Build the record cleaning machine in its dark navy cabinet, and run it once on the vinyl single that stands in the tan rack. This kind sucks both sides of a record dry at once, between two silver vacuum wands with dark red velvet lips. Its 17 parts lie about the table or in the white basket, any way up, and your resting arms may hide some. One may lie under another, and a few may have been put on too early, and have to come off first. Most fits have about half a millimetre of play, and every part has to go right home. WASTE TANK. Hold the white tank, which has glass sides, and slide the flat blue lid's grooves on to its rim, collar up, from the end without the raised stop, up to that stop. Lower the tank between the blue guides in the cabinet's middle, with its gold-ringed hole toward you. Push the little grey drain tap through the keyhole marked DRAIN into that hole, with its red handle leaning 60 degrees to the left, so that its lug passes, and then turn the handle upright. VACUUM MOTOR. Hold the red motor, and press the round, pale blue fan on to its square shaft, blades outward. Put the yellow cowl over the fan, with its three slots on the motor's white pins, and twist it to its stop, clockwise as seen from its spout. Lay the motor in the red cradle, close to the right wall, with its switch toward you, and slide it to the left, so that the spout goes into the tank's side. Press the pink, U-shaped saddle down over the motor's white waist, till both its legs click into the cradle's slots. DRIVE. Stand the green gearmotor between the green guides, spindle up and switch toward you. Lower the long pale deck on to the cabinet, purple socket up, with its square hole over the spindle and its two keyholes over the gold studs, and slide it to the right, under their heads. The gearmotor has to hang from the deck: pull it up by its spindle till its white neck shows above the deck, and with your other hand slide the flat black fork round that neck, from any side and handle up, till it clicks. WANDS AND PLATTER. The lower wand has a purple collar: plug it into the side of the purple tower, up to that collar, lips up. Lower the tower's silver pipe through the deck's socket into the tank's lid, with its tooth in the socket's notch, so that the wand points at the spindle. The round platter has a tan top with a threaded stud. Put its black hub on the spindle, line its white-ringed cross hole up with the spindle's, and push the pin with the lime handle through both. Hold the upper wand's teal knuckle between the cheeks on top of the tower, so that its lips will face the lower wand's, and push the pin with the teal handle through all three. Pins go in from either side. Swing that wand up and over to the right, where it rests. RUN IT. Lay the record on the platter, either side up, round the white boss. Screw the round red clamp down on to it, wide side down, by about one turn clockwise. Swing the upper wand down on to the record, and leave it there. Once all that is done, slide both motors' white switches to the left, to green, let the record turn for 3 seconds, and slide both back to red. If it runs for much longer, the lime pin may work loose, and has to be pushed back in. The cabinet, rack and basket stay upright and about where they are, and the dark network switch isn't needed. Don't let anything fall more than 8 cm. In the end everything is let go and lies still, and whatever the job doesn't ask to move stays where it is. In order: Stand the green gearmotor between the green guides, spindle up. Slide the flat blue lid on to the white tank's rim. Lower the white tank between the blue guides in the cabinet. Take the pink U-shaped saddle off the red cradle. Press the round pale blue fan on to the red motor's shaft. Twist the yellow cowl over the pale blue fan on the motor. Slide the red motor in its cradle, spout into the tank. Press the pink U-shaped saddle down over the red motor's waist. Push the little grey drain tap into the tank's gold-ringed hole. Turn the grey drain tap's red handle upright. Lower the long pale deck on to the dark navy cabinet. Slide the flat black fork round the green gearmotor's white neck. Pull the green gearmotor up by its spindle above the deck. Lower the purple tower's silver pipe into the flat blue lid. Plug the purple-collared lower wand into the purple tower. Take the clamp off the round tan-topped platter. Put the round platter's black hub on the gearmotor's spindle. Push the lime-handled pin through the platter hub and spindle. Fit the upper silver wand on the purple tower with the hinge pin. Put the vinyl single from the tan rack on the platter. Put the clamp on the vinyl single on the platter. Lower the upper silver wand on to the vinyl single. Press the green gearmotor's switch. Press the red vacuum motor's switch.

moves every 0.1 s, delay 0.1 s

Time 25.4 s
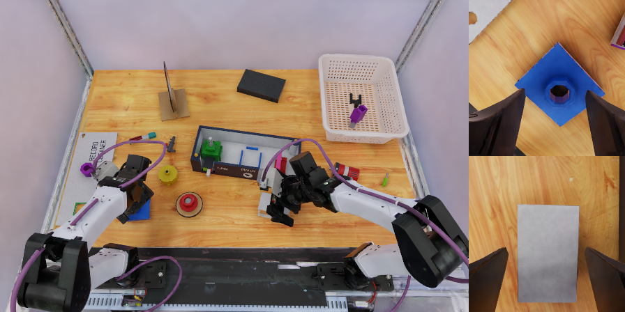C559 R527732345435575513521501598084 L422734347460586531563501578066

R495506504 L501502505
R497503505 L501501505
R497501505 L502500506
R498501505 L502500506
